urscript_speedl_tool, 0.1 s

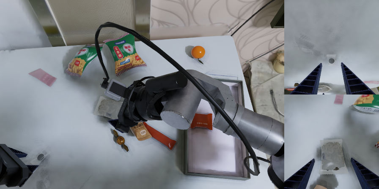R -79 733 296, -66 72 23, 32 0 95, 87. L -305 727 136, 17 96 20, -77 0 64, 47. Camera 768, 0 91 42, 100 0 0

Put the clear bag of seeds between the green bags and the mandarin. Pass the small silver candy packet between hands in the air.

speedl(in_tool([-0.006, -0.010, 0.054, 0.00, 0.00, 0.11]), a=5) # right
rq_move(55) # right
speedl(in_tool([0.008, -0.012, 0.062, 0.02, 0.00, -0.01]), a=5) # left
rq_move(143) # left
